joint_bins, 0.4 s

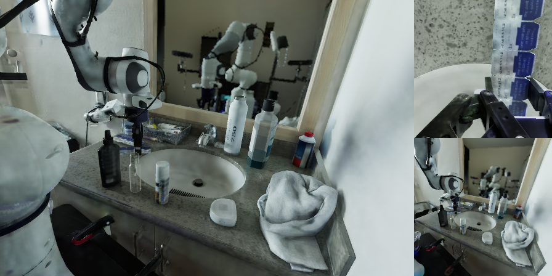R joints 11 2 14 -143 -2 143 67, 418 196 41, -2 -1 -100, 66 75 -3, 44. Camera -43 -355 389, 81 46 -38, 53 -85 10

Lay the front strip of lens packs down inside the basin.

105 146 102 150 121 96 139 13
